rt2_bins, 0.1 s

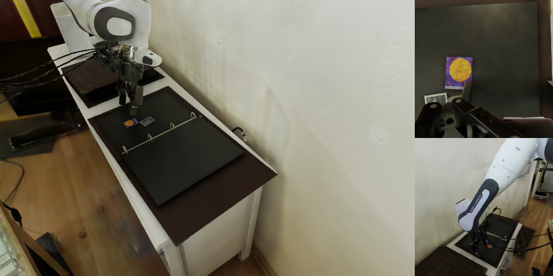R 502 125 16, -38 -3 -92, 15 98 -10, 87. Camera 182 -589 570, 50 52 -69, 70 -72 -3

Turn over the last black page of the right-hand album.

0 128 127 127 128 128 128 7
